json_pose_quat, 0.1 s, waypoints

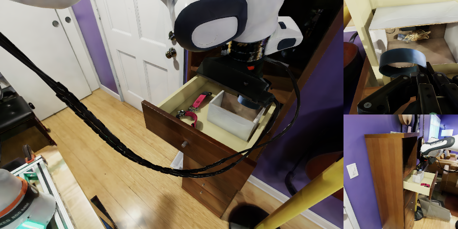R 641 -331 12, 37 1 -93, 3 100 3, 6. Camera 225 -475 318, 49 53 -70, 71 -70 -3
{"arm": {"position": [0.641, -0.331, 0.012], "rotation": [0.186, 0.015, 0.982, 0.010], "gripper": 0.006}}

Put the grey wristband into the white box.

{"arm": {"position": [0.634, -0.324, -0.028], "rotation": [0.193, 0.013, 0.981, -0.003], "gripper": 0.001}}
